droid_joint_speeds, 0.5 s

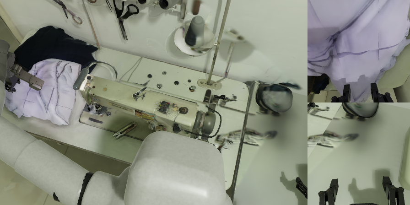R joints -53 23 58 -118 24 23 58, 262 -442 179, 78 28 -56, 35 -94 2, 72. L joints 68 105 -32 -51 -2 -20 -57, 327 737 111, 1 26 -97, -100 -3 -2, 33. Camera -35 22 1131, 40 12 -91, 28 -96 0

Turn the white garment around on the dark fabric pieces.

[0.00, 0.00, 0.00, 0.00, 0.00, 0.00, 0.00, 0.00, 0.25, 0.12, 0.00, 0.14, -0.14, -0.02, 0.12, 0.53]
